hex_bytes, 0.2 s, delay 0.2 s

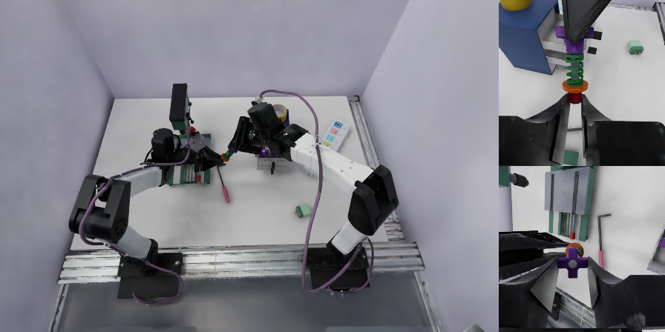R -36 730 508, -55 64 54, 81 57 16, 37. L -96 790 492, 97 14 21, 21 0 -98, 16. Camera 954, 1 86 51, 100 -1 0

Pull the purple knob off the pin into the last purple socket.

8457EE795800800800FFF8067FD802800800800FFF
